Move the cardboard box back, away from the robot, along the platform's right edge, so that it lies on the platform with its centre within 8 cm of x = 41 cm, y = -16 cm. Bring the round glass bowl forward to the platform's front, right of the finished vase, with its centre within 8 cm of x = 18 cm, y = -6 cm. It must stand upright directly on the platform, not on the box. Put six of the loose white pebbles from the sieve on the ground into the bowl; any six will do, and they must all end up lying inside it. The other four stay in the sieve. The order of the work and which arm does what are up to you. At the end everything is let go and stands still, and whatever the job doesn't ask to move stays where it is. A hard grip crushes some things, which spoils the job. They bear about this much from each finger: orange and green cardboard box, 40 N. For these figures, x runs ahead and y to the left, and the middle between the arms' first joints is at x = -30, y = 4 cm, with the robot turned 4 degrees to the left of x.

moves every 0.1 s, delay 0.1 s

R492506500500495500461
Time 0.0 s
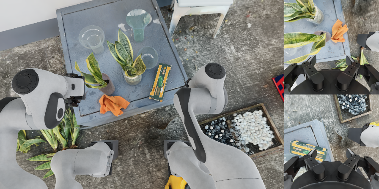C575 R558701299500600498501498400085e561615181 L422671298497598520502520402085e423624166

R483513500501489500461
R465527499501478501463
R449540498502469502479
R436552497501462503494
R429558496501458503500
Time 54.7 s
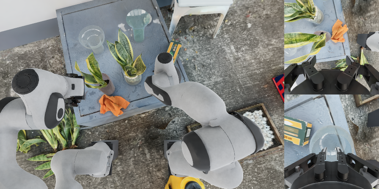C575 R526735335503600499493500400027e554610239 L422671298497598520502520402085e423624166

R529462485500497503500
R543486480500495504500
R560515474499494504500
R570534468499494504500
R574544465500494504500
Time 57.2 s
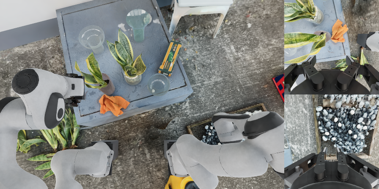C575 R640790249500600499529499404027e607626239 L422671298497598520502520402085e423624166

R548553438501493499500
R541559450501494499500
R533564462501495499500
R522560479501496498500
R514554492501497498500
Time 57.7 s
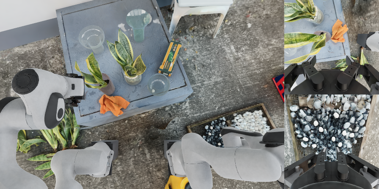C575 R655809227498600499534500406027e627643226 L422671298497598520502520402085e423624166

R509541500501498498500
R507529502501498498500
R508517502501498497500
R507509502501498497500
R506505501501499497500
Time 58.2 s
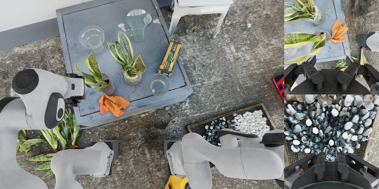C575 R655818226498600499535500406027e633653225 L422671298497598520502520402085e423624166

R505504501501499497500
R505504501501499497500
R505504501
R503505501
R501505501
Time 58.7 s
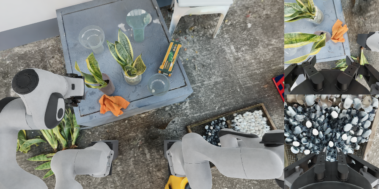C575 R657819227500600500536500407027e634654225 L422671298497598520502520402085e423624166

R501504501
R501502500
hold
hold
hold
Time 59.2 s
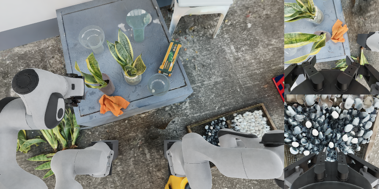C575 R657820227501600500536500407027e634655224 L422671298497598520502520402085e423624166

hold
hold
hold
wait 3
R499508500500500501511
R499516500499500501511
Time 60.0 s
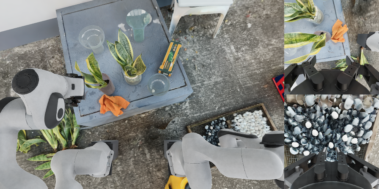C575 R657820227501600501536500407028e635656224 L422671298497598520502520402085e423624166

R499521500499500501511
R500525500
R501525500
R502522500
R502519500
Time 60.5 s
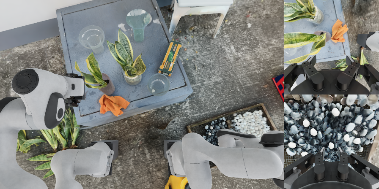C575 R656826227499600500536501407038e637660224 L422671298497598520502520402085e423624166

R502517500
R502515500
R502515500
R503513500
R503510500
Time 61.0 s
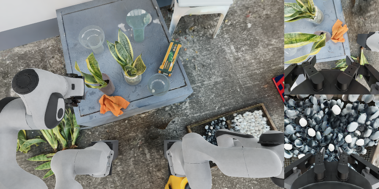C575 R656830227499600500536501407038e638665224 L422671298497598520502520402085e423624166

R502507500
R502505500
R502504500
R501504500
R501503499
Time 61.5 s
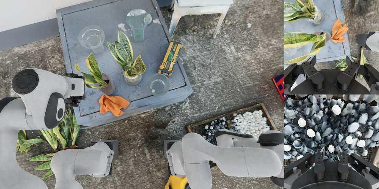C575 R656831227500600500537501407038e638666225 L422671298497598520502520402085e423624166

R500502499
hold
hold
hold
hold
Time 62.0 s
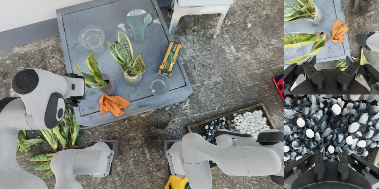C575 R656832227500600500536500407038e639667226 L422671298497598520502520402085e423624166

hold
R500499500501500500462
R500499500501500500462
R500499500501500500464
R500500499501500500479
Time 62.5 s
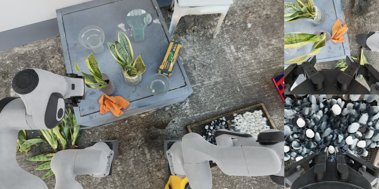C575 R657832227500600500536500407018e639667225 L422671298497598520502520402085e423624166

R500500499501500500482
R500500499500500500482
R500500500500500500482
hold
hold
